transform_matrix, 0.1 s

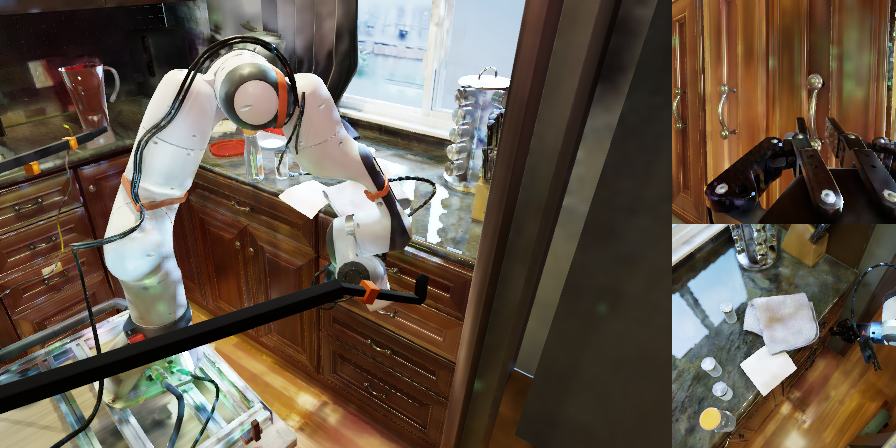R 553 -119 -100, 74 41 -54, 55 9 83, 24. Camera -223 -762 639, 59 62 -51, 73 -69 0
matrix: -0.387 0.553 0.737 0.553 0.907 0.086 0.412 -0.119 0.165 0.829 -0.535 -0.100; gripper: 0.024

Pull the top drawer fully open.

matrix: -0.388 0.556 0.736 0.554 0.907 0.086 0.413 -0.120 0.166 0.827 -0.537 -0.102
